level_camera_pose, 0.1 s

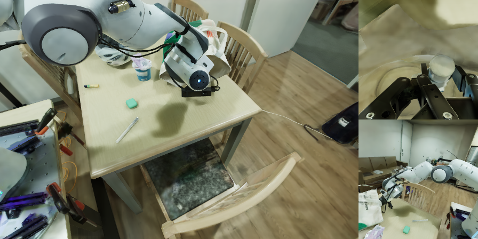R 65 550 772, -2 50 86, -100 4 -5, 38. Camera 590, 0 78 63, 100 0 0
R516637443498550586400504495038

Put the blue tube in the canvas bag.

R517635444499547588400505496053
